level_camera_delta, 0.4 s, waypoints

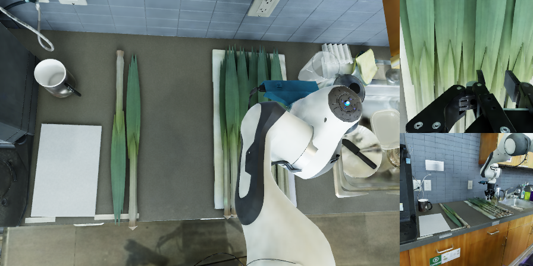R 319 766 149, 1 100 3, 100 -1 3, 31. Camera 998, 14 97 18, 99 -14 0

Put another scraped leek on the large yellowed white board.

R433489490497444501501
